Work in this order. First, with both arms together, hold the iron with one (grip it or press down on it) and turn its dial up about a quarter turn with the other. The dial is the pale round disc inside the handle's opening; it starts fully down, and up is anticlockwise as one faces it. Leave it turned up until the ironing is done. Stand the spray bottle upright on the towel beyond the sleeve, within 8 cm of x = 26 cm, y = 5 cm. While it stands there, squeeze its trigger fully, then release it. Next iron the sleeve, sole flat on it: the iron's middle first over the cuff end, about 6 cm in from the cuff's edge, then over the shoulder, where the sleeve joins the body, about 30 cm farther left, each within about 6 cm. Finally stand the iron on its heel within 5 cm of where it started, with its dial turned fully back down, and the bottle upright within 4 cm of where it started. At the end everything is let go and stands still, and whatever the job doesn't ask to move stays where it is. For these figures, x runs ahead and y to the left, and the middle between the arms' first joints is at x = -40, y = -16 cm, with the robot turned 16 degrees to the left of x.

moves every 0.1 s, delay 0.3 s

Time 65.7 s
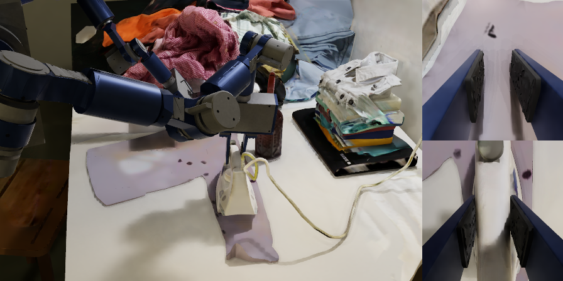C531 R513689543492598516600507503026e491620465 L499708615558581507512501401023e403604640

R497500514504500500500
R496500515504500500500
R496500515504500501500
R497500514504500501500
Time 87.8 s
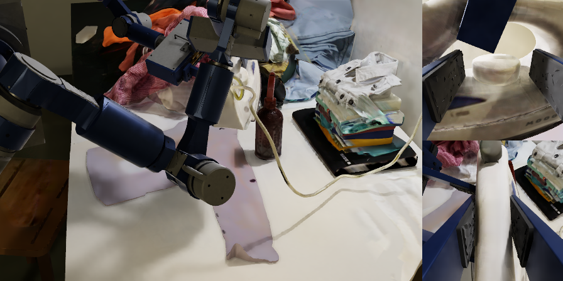C531 R515628547516565574597505475026e491636451 L512634546584514447446538425059e408583634

L493498505500498500500
L481484511500507499527
L467469518500516500527
L480479517502510499509
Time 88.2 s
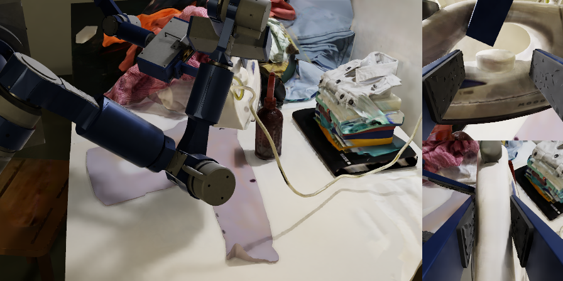C531 R515628547516565574597505475026e491636451 L508633549585514449448537423059e404583638

L495493508503503498500e488500508
Le498504502
hold
hold
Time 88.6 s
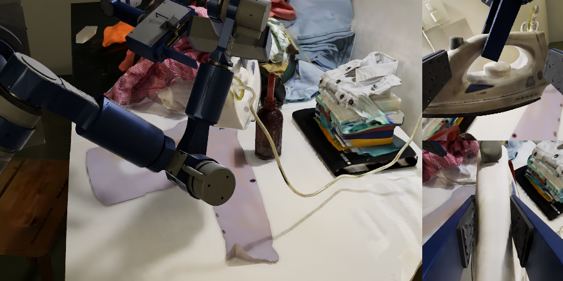C531 R515628547516565574597505475026e491636451 L499625554577513438438538431086e394582647

hold
R516500497501503500490e501501497
R557500486504509500490e503504489
R604503467507517498490e506507480
R634509442507523497490e507509473
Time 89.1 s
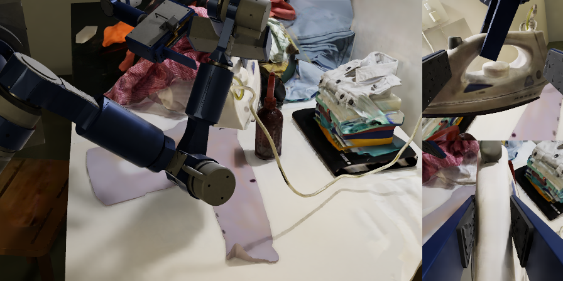C531 R515628547516565574597506474026e492637450 L499625553577513438438538431086e394582647

R633515423505525496490e507508472
R611518419503522495490e506507475
R568514441501514497490e503505483
R525506476501506500490e501501493
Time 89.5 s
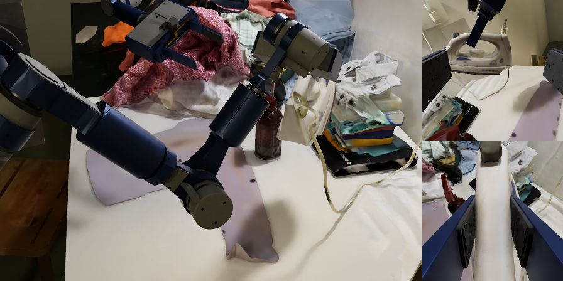C531 R560630529538557573587506451026e494639444 L499625553577513438438538431086e394582647

R503500497
hold
hold
hold
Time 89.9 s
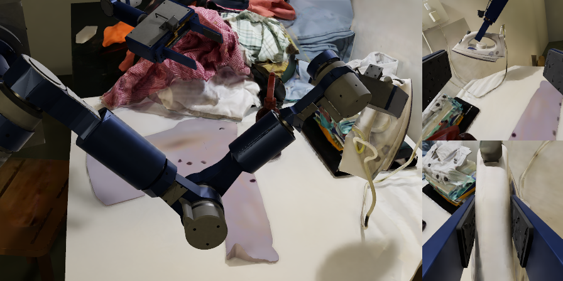C531 R583635510552555566577504436026e495640437 L499625553577513438438538431086e394582647

R498504504501498499490e497505500
R494518510503496497490e487517502
R489535515506495496490e473532504
R485548515508496496490e461541504
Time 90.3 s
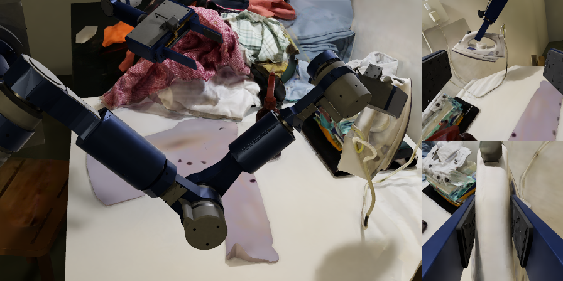C531 R583635510551554567577504437026e494642437 L499625553577513438438538431086e394582647

R483555509509498495490e452544502
R483557499509501495490e447541501
R486553489508505497490e449534500
R489545485505506498490e457525499
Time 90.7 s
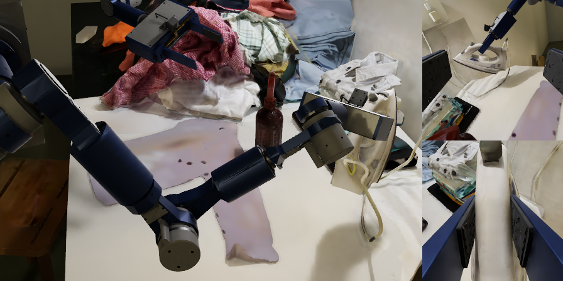C531 R578653516551542575582503443026e480655438 L499625553577513438438538431086e394582647

R493528488502504499490e473514499
R496511495e489505500
hold
hold
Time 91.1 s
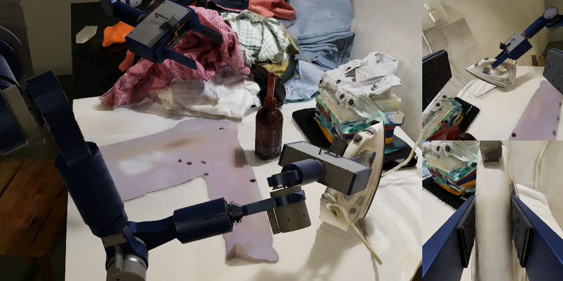C531 R574671511557535574578504438026e464666438 L499625553577513438438538431086e394582647

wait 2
R496503499503500498490
R491506497505500496490
R489509495506500496490
R489509495506500496490
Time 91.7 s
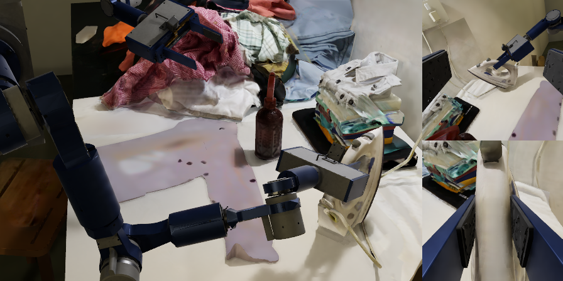C531 R573671510558532575578504438026e460668438 L499625553577513438438538431086e394582647

R490509495506501497490
R492506497504501498490
R493502494505500497490
R491501491507500495490
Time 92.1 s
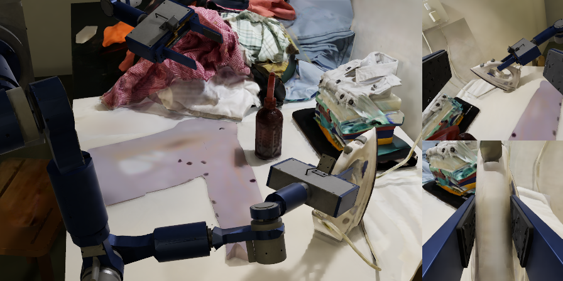C531 R569674508561521577578504437026e453671436 L499625553577513438438538431086e394582647

R491500489509500495490
R492501491507500496490
R492502491504500498490
R491503491502499498490
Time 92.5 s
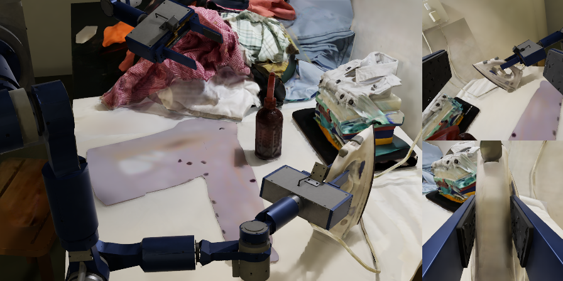C531 R566673505562509578578504437026e448673435 L499625553577513438438538431086e394582647

R490504490
R490504489501500499490
R490504489
R491504489501499499490
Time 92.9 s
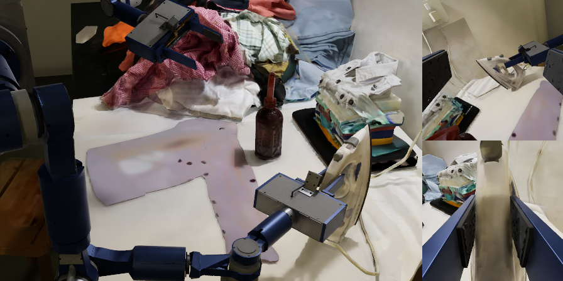C531 R563673501562503578578506438026e443674433 L499625553577513438438538431086e394582647

R491505489
R493504492501500500490
R493505493
R491507491
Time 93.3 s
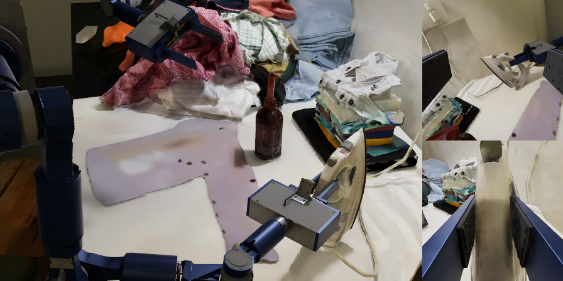C531 R559672496562500578578506438026e440675432 L499625553577513438438538431086e394582647

R490508490
R490509490
R491508490499499501490
R491508490
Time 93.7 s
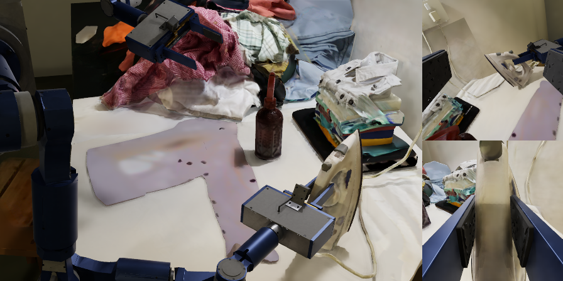C531 R556673493562498578578506438026e437675430 L499625553577513438438538431086e394582647

R492508490
R493508492
R494508493
R494507494
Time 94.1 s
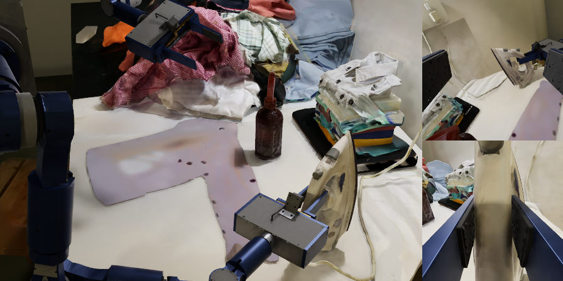C531 R553675489562499579579505439026e434676427 L499625553577513438438538431086e394582647

R495507494500499500490
R496507495
R496507495
R496507496
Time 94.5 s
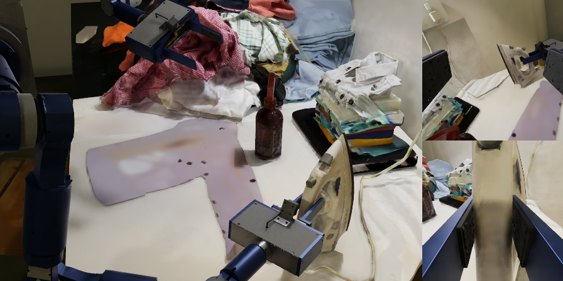C531 R551676486561499579579505439026e432676426 L499625553577513438438538431086e394582647

R496506496
R496506497
R497506497
R497505497
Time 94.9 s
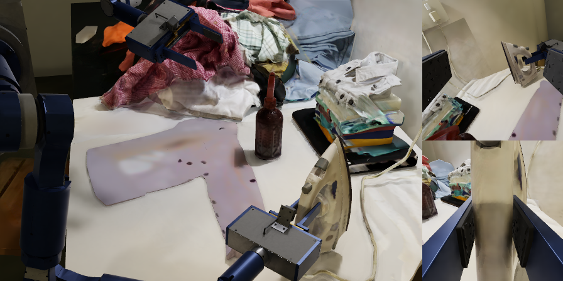C531 R549678484561498579579505439026e431676425 L499625553577513438438538431086e393582647

R497505497
R497505497
R497505497
R497505497
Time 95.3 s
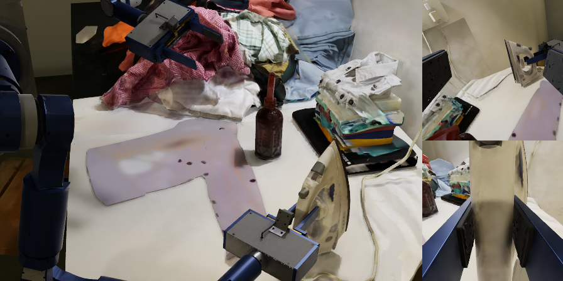C531 R548679483561498579579505439026e430676424 L499625553577513438438538431086e393582647

R497504497
R497504497
R496504497
R497504498
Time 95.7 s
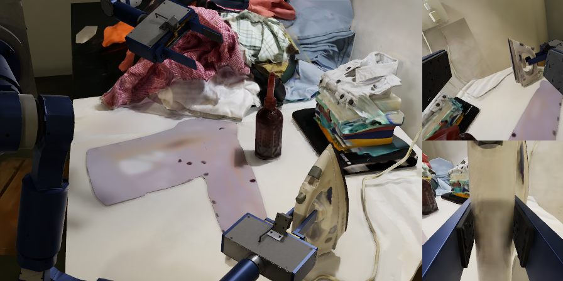C531 R547680481561499579579505439026e429676424 L499625553577513438438538431086e393582647

R498503499
R499502500
hold
hold
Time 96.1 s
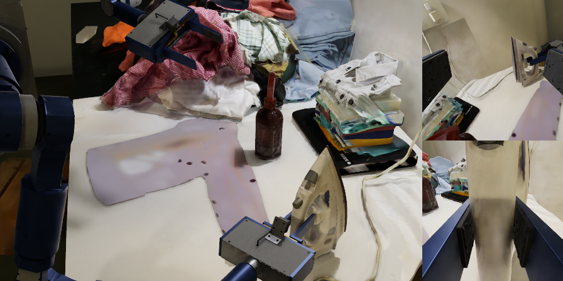C531 R546682480561499579579505439026e428676423 L499625553577513438438538431086e393582647

hold
R499501501500499501514
R500501501500499501506
hold
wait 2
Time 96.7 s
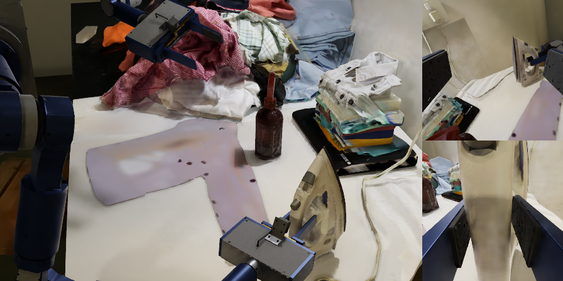C531 R547682480561500579579506439035e428676423 L499625553577513438438538431086e393582647

hold
hold
R499498499500500500506
R498497497500500500506
R496494494500500500520
